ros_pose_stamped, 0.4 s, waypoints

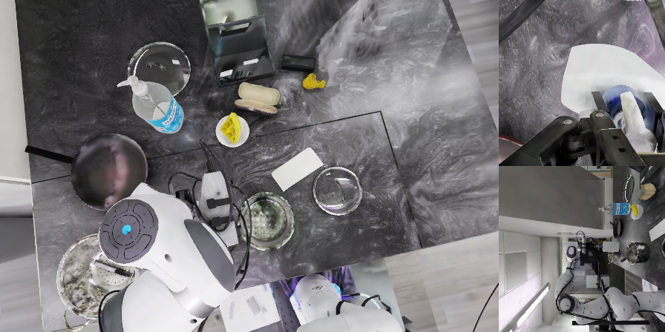R 362 286 299, -2 0 -100, -100 2 2, 30. Camera 364 145 935, 15 -2 -99, -23 -97 -2
pose: {position: {x: 0.3617, y: 0.2858, z: 0.2990}, orientation: {x: 0.700, y: -0.714, z: -0.008, w: 0.010}}
gripper: {position: 0.0302}

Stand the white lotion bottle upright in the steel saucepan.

pose: {position: {x: 0.3123, y: 0.1343, z: 0.2908}, orientation: {x: 0.501, y: -0.865, z: 0.001, w: 0.003}}
gripper: {position: 0.0002}
